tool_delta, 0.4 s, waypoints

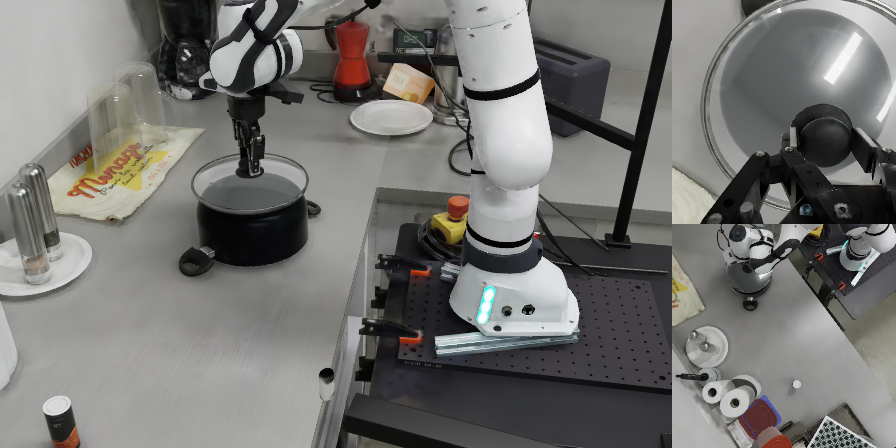R -179 759 1439, 0 100 1, 43 1 -90, 47. Camera 947, 0 53 85, 100 0 0

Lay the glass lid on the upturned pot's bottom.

R500491499499500500460
